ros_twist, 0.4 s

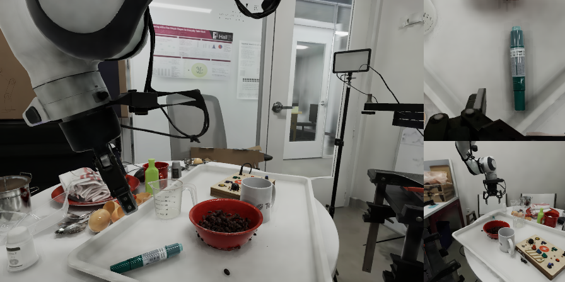R 636 215 136, -22 -26 -94, -78 63 0, 83. Camera 357 495 315, 39 -90 -18, -91 -40 2

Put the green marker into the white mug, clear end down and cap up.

twist: {linear: {x: -0.003, y: -0.002, z: -0.092}, angular: {x: -0.01, y: 0.01, z: 0.05}}
gripper: {position: 0.043}
